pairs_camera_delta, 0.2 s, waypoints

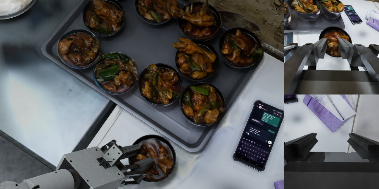R 353 324 803, 1 32 95, 84 51 -18, 74. L -5 138 984, 59 -8 80, 66 62 -42, 30. Camera 1043, 0 -34 -94

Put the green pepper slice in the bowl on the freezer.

R: position x=+0 y=+0 z=+0 rotation rx=-0.1 ry=+0.0 rz=+0.0 | L: position x=+1 y=-1 z=-2 rotation rx=+0.0 ry=+0.1 rz=-0.1 grip=+2
